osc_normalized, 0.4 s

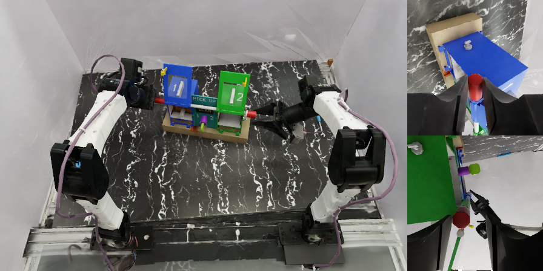R 336 -152 195, 7 77 -63, -97 20 14, 48. L 424 197 200, 55 -4 -83, 81 -19 55, 18. Camera -184 18 967, 51 1 -86, -2 -100 -3

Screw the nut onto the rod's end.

[0.005, -0.019, 0.002, -0.086, -0.406, -0.016, -0.07, 0.000, 0.000, 0.000, 0.000, 0.000, 0.000, 0.88]
